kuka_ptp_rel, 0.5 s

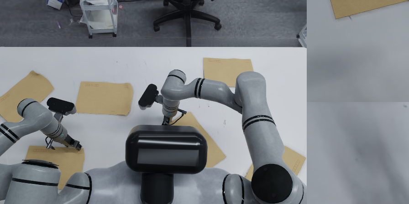R joints 75 102 -147 -66 -102 -73 181, 308 -46 14, -3 2 -100, 90 -43 -3, 47. L joints -10 -70 114 109 117 83 -198, 210 331 28, -1 -3 -100, -29 -96 3, 46. Camera -49 7 944, 45 1 -89, 1 -100 0

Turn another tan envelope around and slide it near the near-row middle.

R: PTP_REL {A1 -2.24, A2 -1.46, A3 0.23, A4 -4.25, A5 -1.87, A6 0.00, A7 15.23}
R: GRIP(46.0)
L: PTP_REL {A1 -0.53, A2 2.03, A3 -1.80, A4 2.09, A5 -2.47, A6 1.80, A7 -1.11}
L: GRIP(45.6)
